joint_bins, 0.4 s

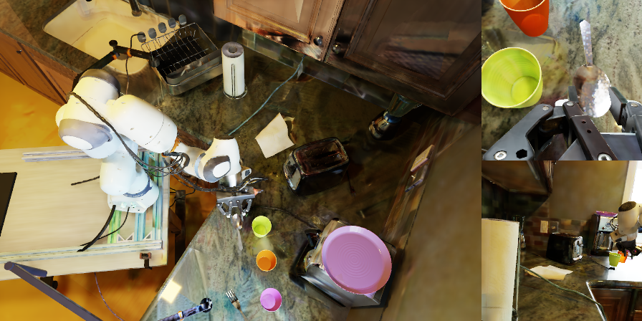R joints -3 -9 -9 -153 -66 139 -51, 407 -185 107, 9 -61 -78, -100 -8 -6, 37. Camera 375 -519 1281, 5 45 -89, 100 -7 2

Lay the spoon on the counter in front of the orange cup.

112 168 115 137 48 139 177 1
